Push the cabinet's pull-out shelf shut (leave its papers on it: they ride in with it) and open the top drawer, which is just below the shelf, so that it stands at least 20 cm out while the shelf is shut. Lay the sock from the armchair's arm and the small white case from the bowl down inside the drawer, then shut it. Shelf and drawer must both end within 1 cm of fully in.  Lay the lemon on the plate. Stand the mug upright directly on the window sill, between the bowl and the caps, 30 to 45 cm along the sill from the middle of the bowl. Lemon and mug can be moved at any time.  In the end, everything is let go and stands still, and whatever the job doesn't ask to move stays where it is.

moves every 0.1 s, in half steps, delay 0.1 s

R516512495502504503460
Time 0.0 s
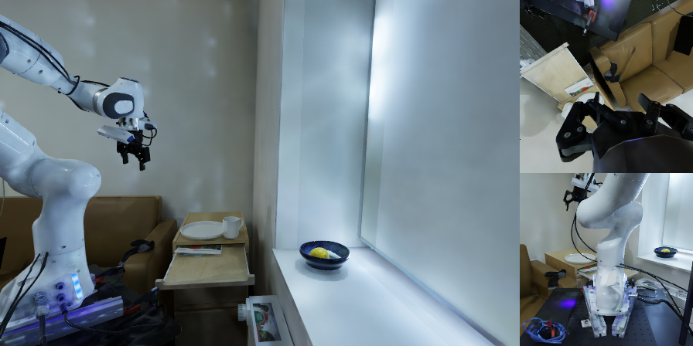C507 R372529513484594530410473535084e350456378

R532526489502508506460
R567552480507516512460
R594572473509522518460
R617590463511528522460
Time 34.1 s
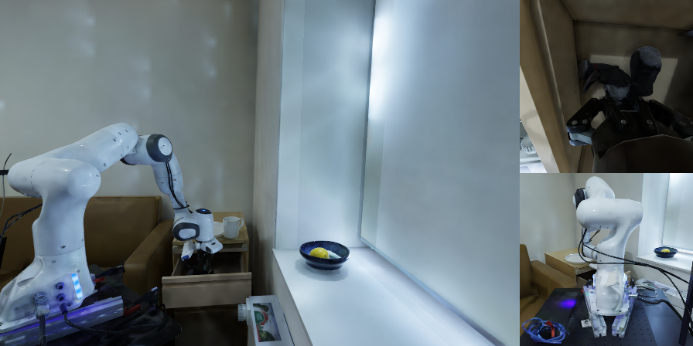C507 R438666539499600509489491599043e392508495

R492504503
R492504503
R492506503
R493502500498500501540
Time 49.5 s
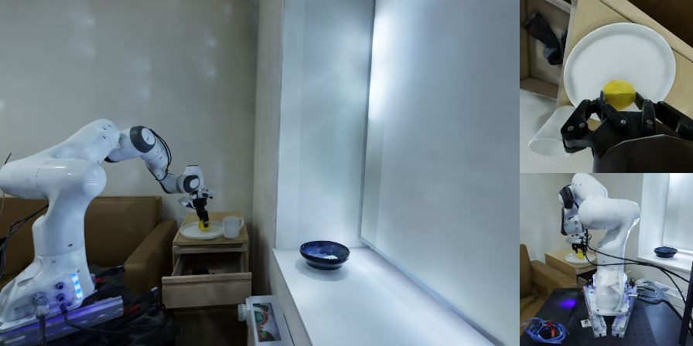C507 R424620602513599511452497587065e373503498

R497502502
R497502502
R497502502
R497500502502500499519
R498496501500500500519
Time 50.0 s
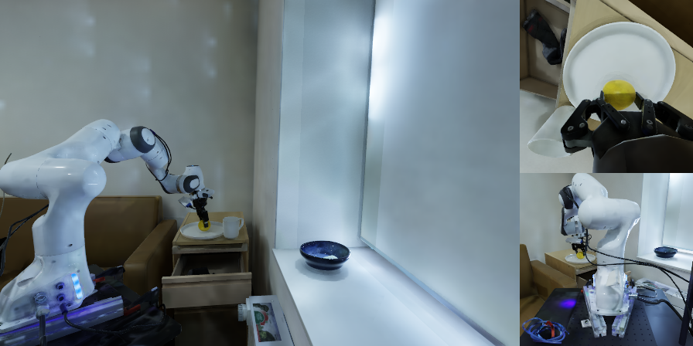C507 R424621602513598511452497587065e374503498

R497474500500500500519
R499450498500500500513
R502406496499500498505
R503366490
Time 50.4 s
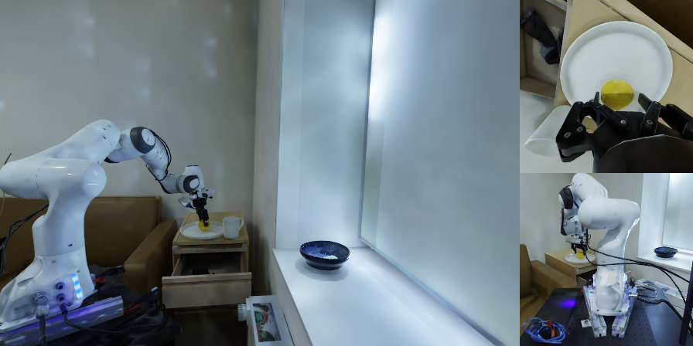C507 R423618604513598513451495587084e374501497

R515344474496502501500
R524338452491502504500
R551364425488500507500
R573394401486500508500
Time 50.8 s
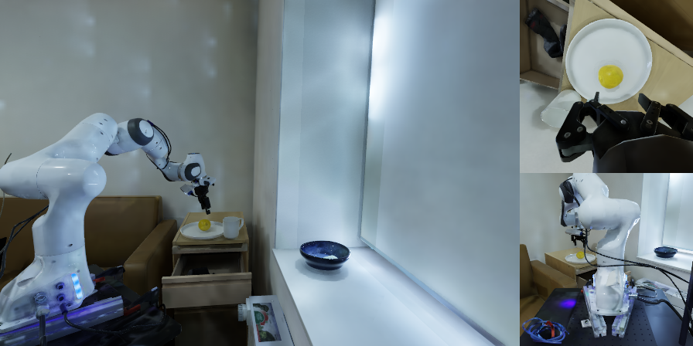C507 R428598606513598515454492588084e375494494

R605436380484498512500
R627466366484498515500
R635482363484496519500
R630488366488496521500
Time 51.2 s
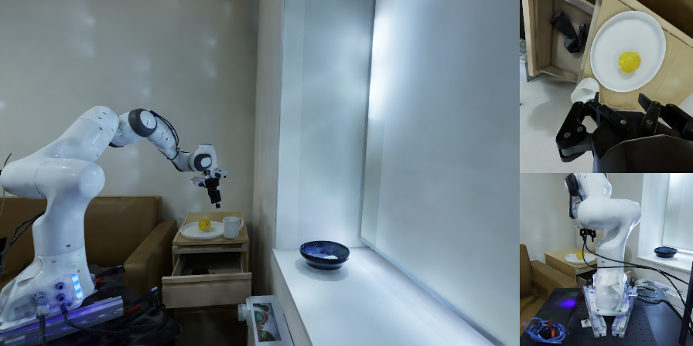C507 R448592592509599510456495590084e383488490

R606486384490496520500
R586482401491496519500
R554478428492494516500
R533476448494494515500
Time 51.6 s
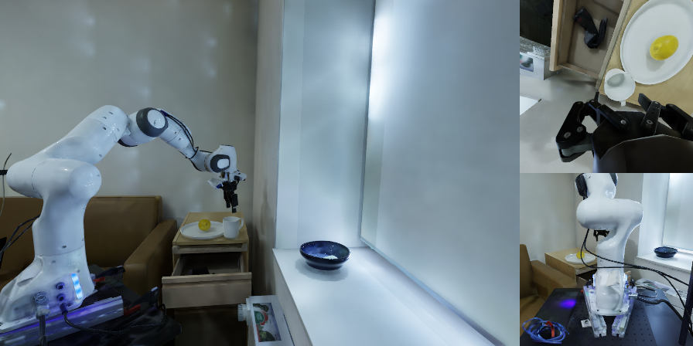C507 R467594577503600507458495591084e393487486

R509478468496494511500
R496480481496494508500
R488484487495492506500
R486486488495492506500
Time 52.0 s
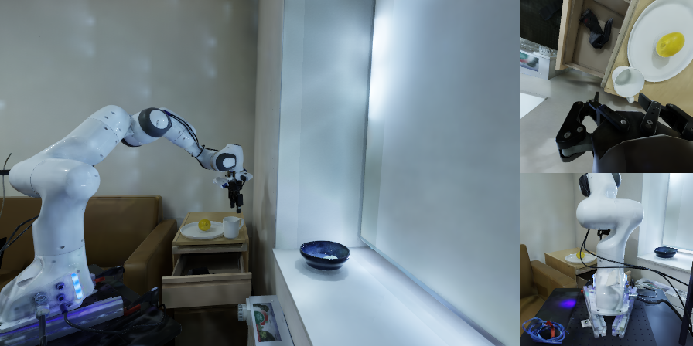C507 R470593575500600506458494591084e396488485

R488486487496494505500
R491486484496494505500
R494488485497496502500
R496488488
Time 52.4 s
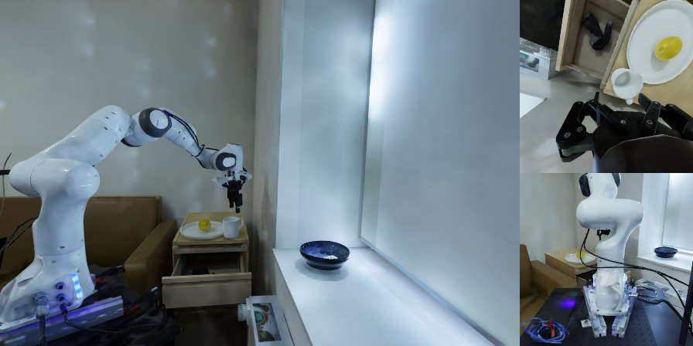C507 R469593574498600505456495590084e396487485

R497488490
R497490492
R498492494
R496498495
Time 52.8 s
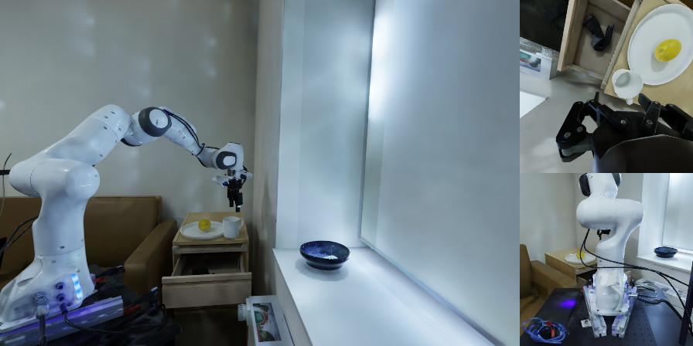C507 R469591574498600505456495589084e396487485

R496502495
R496504495
R495504496
R497502500
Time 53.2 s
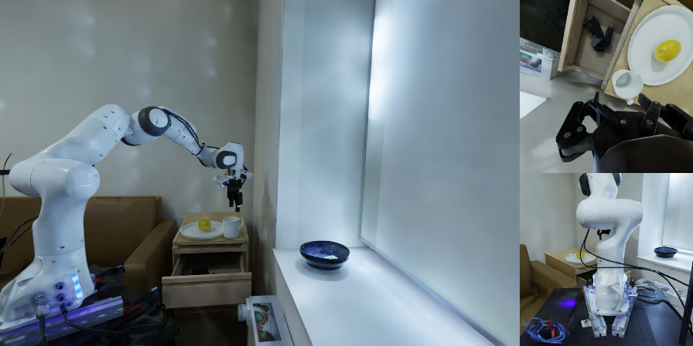C507 R469591573497600504456495590084e396486485

hold
hold
hold
hold
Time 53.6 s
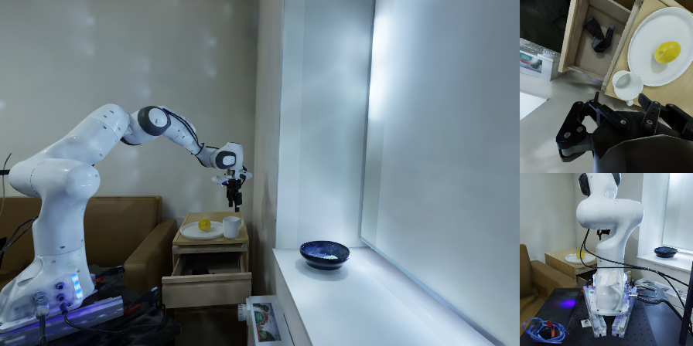C507 R468591573497600504456495589084e395486485

hold
hold
hold
hold
hold
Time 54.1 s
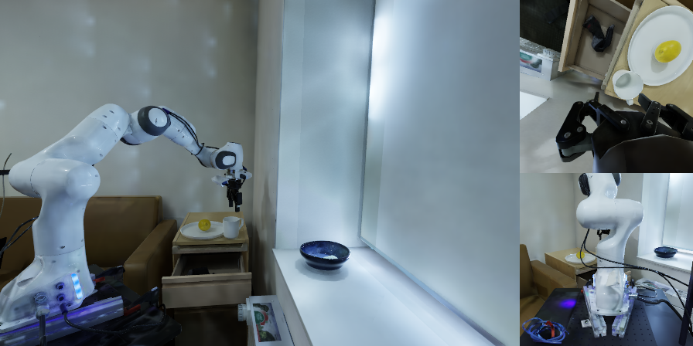C507 R469591573498600504456495590084e395486485

hold
R500522503504500492461
R501546504508500484461
R500568503509500481463
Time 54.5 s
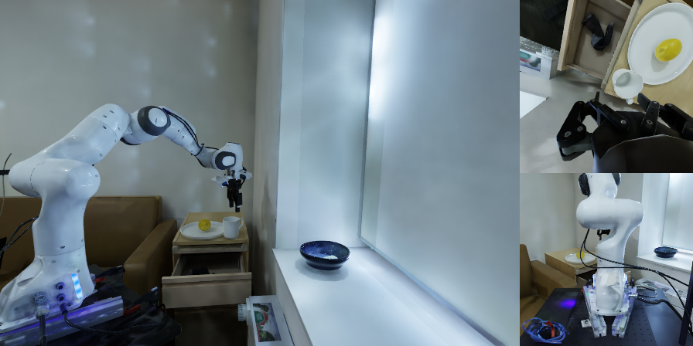C507 R469592574500600506456495589077e395486485

R496578498509498481472
R498576497505500486481
R500574497504500492490
R504568499
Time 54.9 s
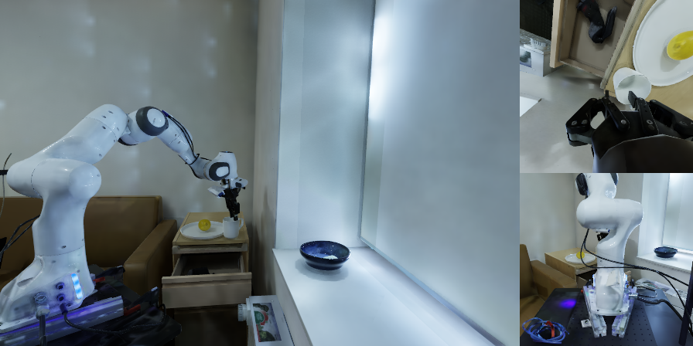C507 R468604574510599510455495589044e392487487

R505564504
R504546509
R502530513
R502516513
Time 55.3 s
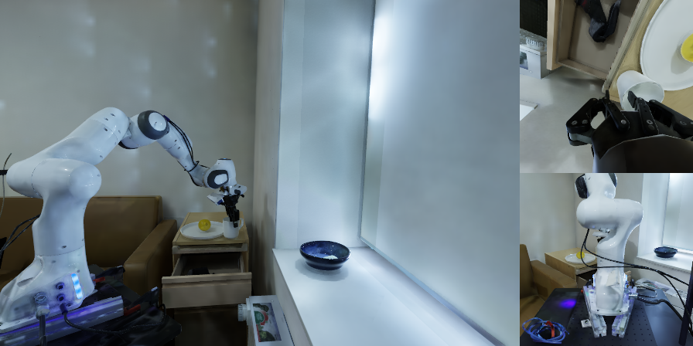C507 R469611572511599510456496590044e392490488

R504508515
R504508515
R504508515
R506508511
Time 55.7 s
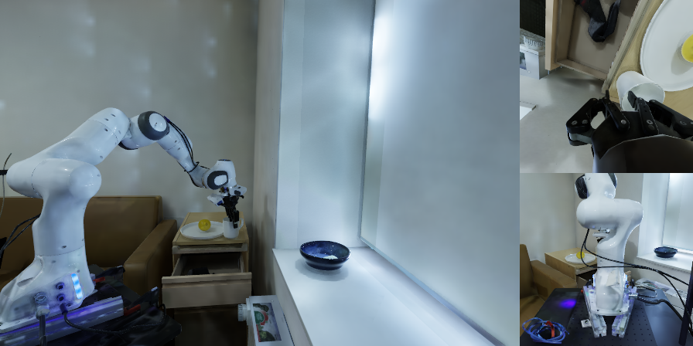C507 R468611573511599511455495589044e392491488

R505508506
R505504504
R503502500
hold
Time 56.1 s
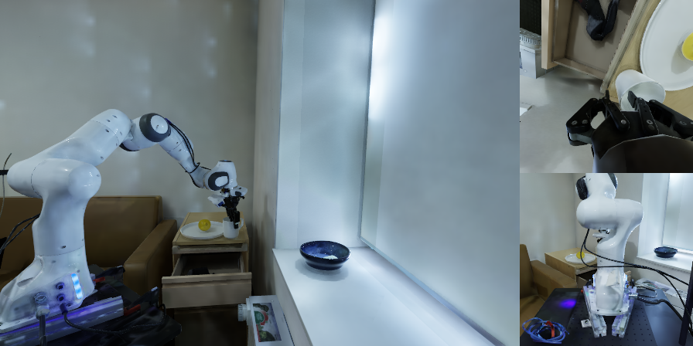C507 R469612574510599512455494589044e393492489

hold
R496498498
R496498498
R496498498
R498498497
R498498497
R498498497
R498498497
R498498497
hold
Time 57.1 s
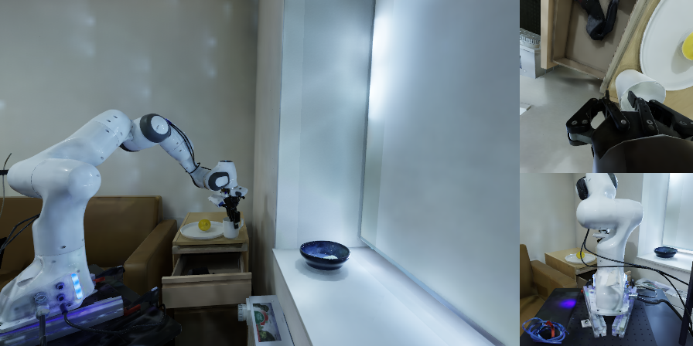C507 R469612574510599511455494589044e393492489

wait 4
R499496498498500501460
R499496498498500501460
R500496500499500498460
R502498499499500498467
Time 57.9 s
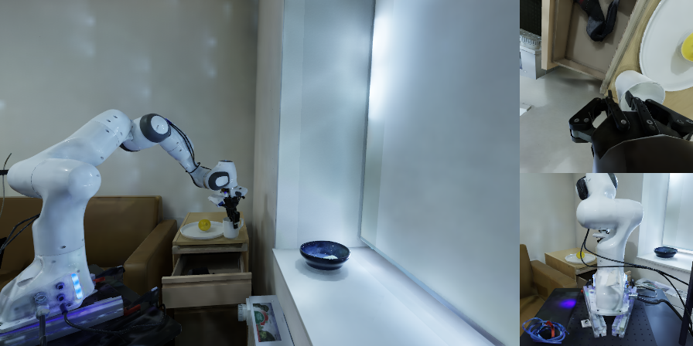C507 R469612574509599511455494589024e393492489

R502500499499500498476
R502500499499500498485
R502500499499500498494
R502500499499500498494
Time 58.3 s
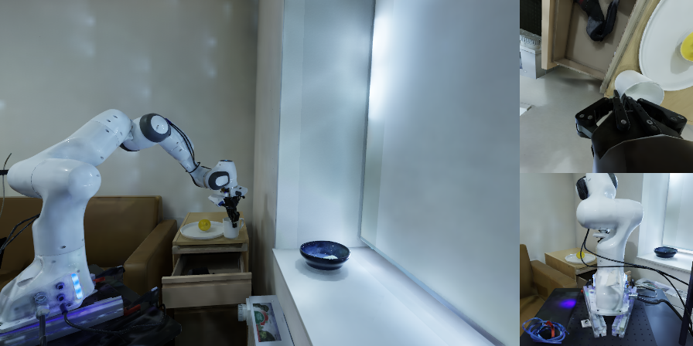C507 R469612574509599511455494589006e393492489

R502500499499500498494
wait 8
R502480499
R502458499
R500424500
R494392502
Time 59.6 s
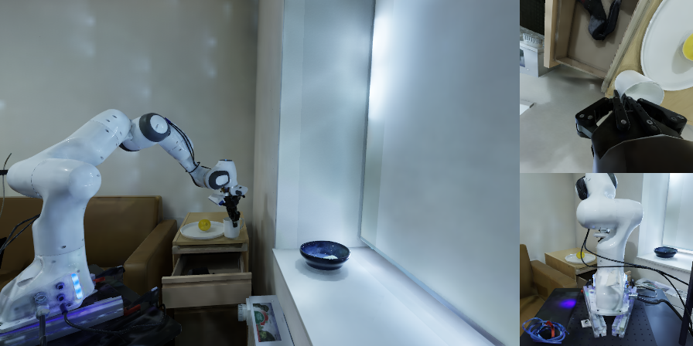C507 R470610574511599510454496589006e392490488

R491370494
R488362487
R491372457501504504494
R492386432501506504494
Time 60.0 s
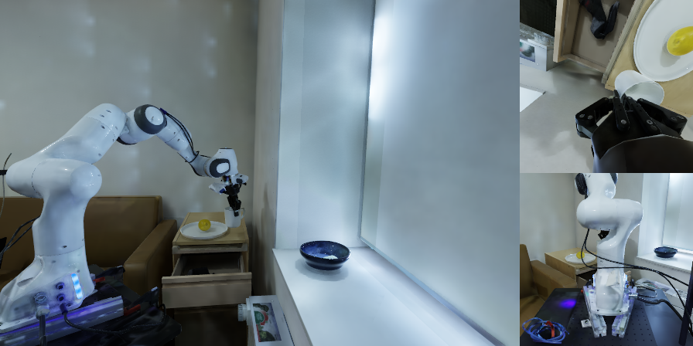C507 R471592574512599510454496589006e391482484

R496416391501510504494
R498438360502510506494
R499456334502510506494
R501462323505510504494
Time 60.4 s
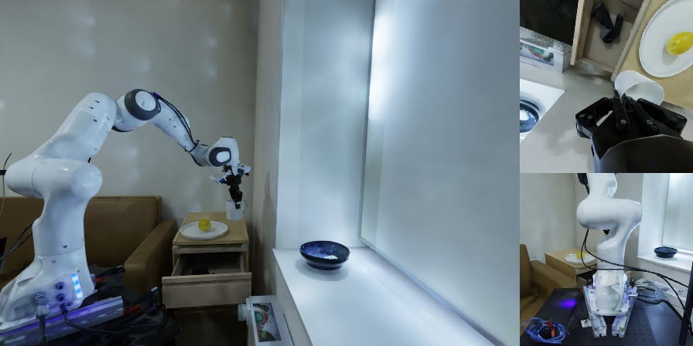C507 R475582557511599508460497592006e389471476

R499464321506508501494
R496464324506506501494
R500464328508506501494
R505464335508506501494
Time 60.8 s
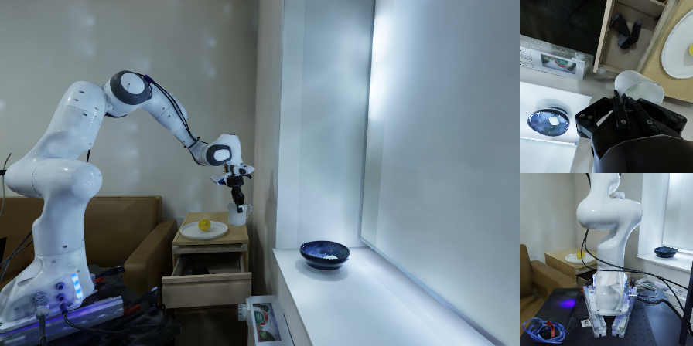C507 R479580532512599505467499594006e388461465

R517466338510506500494
R527466341510506500494
R540468346510508497494
R552470352510508497494
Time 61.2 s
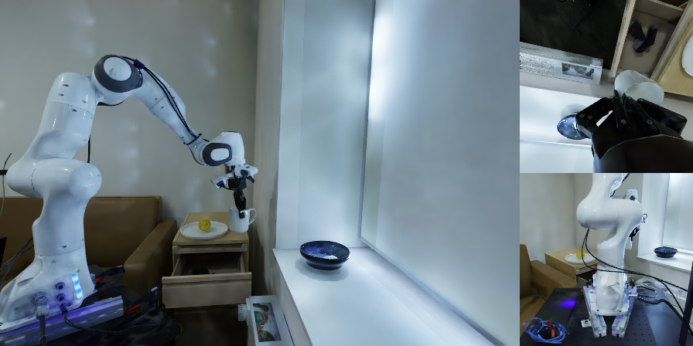C507 R484579502511599504474498597006e388454452

R564474358509508496494
R576478364509508496494
R587482368509510496494
R594484375509512496494
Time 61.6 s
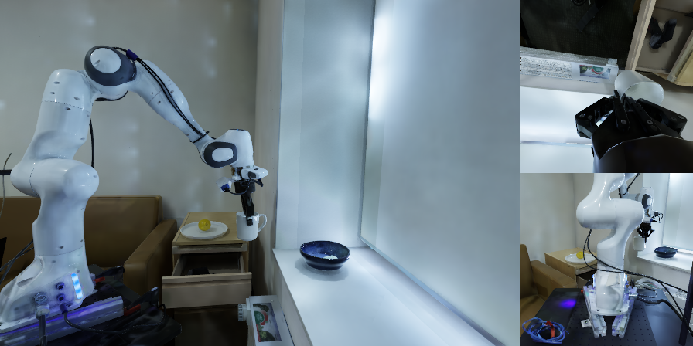C507 R494578478511599504481498598006e391452445

R601488378508512497494
R611490381506512495494
R618494380505512496494
R619496379503512498494
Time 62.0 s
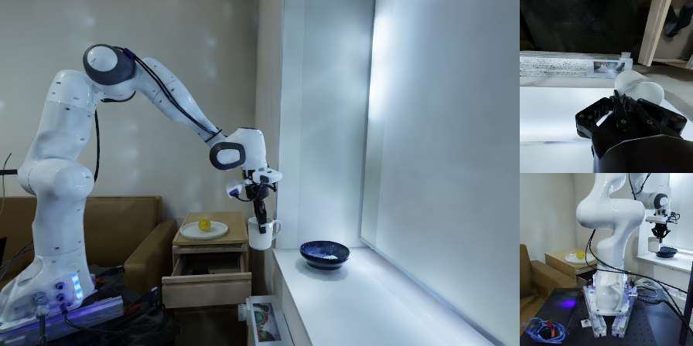C507 R507577456513599505490496599006e397454443

R622498379503512498494e583546501
R624500378503512498494e588552494
R625502380503512498494
R625502380504512499494
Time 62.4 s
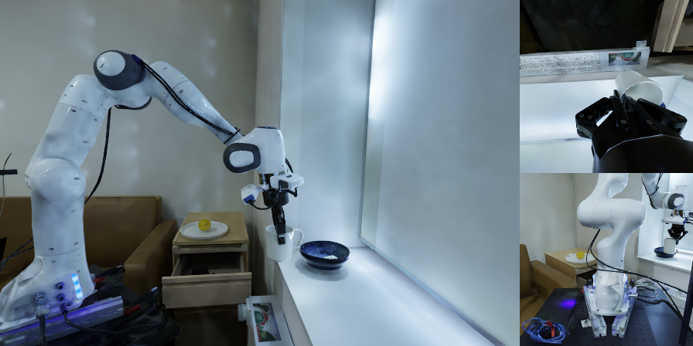C507 R521577433513599503500497600006e407459442

R628504380504512499494
R631504381506510498494
R632506380506510498494
R632508380505510496494
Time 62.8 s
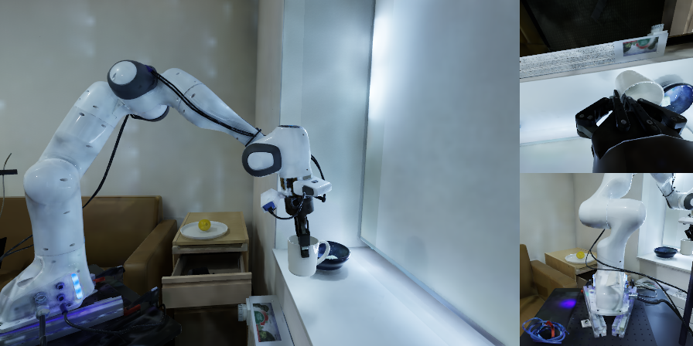C507 R535578412513599501509497600006e420468438

R634512378505510496494
R633514381505510496494
R624530396506508498494
R612544409508508497494
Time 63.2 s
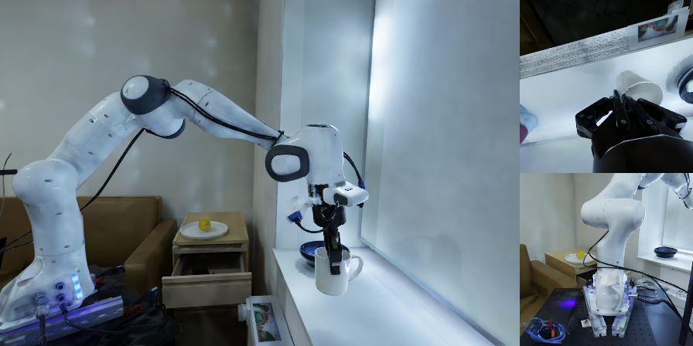C507 R550579391513599500517498599006e432481430

R590568443508506497494
R572584469506504495494
R552588496506502495494
R540586510506500495494
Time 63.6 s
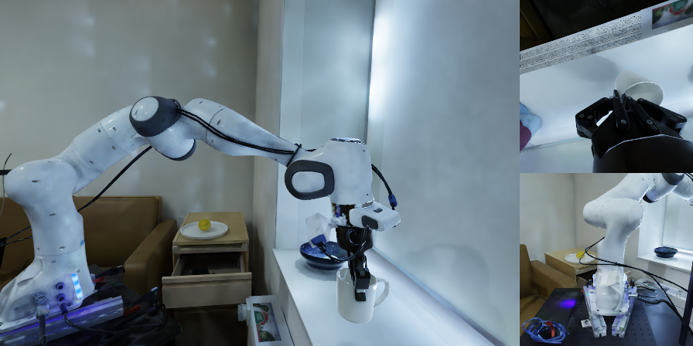C507 R557590382512599499519498598006e439494423

R537562513508500494494
R536542508507502492494
R532524503508502491494
R531516502507504490494
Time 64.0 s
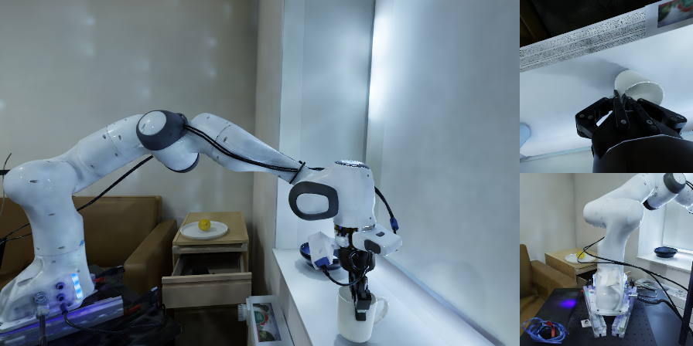C507 R558600383510599499518499598006e442501422

R530514503507504490494
R528518504507502490494
R528514504508502491494
R527510503508502491494
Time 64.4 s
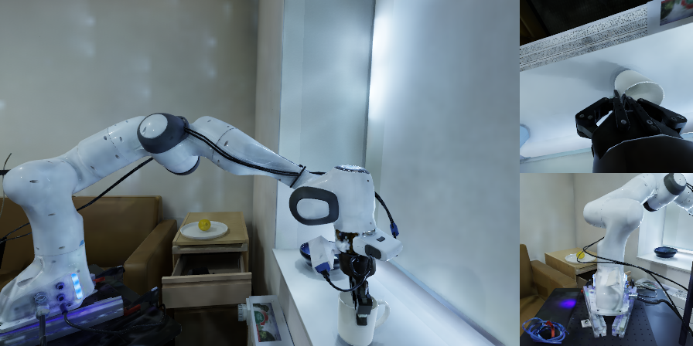C507 R558601383511599499518499598006e442503422

R525508504508502491494
R522508503507502492494
R522508503507502492494
R522508503507502492494
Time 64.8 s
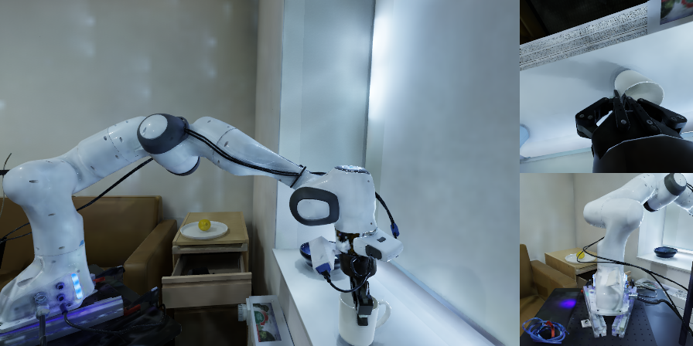C507 R559601383512599500518498598006e442503422

R520508503507502492494
R514506502505500496494
R511504502
R510504503
